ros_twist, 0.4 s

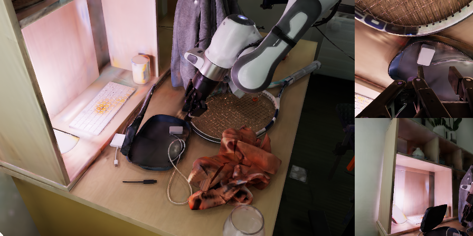R 673 -92 91, 40 3 -92, -25 96 -8, 38. Camera 648 722 761, 5 -76 -65, -100 -7 0

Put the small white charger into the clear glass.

twist: {linear: {x: 0.006, y: -0.012, z: 0.004}, angular: {x: 0.11, y: -0.04, z: -0.26}}
gripper: {position: 0.038}
